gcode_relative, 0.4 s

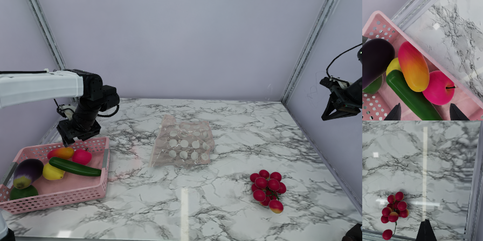R 334 -443 238, 23 20 -95, 0 -98 -20, 0. L 325 353 125, 1 54 -84, 78 -53 -33, 56. Camera -89 2 574, 76 -1 -65, 0 -100 2

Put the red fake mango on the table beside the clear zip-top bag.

T2 G91 G1 X0.0 Y0.5 Z-0.7 A0.1 B0.2 C0.2 S56.9
